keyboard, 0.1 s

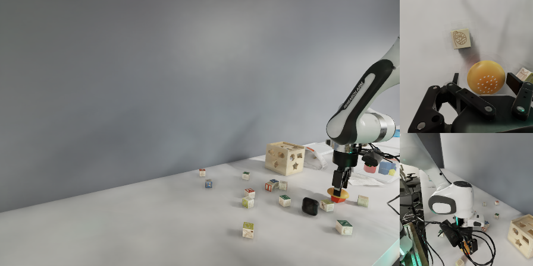R 549 373 701, 1 100 1, -75 2 -66, 87. Camera 414, 0 19 98, 100 0 0

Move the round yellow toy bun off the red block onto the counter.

> x4
